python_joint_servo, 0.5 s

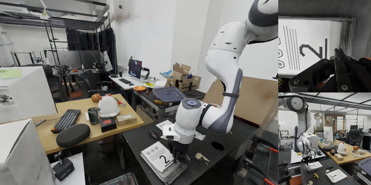R joints -8 50 20 -125 -85 162 1, 436 182 83, 8 -1 -100, -99 8 -8, 2. Camera 241 588 615, 72 -60 -36, -64 -77 0
arm.servo_j([-0.140, 0.878, 0.352, -2.177, -1.479, 2.834, 0.025])
arm.gripper.move(0.002)

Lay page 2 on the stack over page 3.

arm.servo_j([-0.097, 0.941, 0.318, -2.118, -1.541, 2.849, 0.091])
arm.gripper.move(0.035)
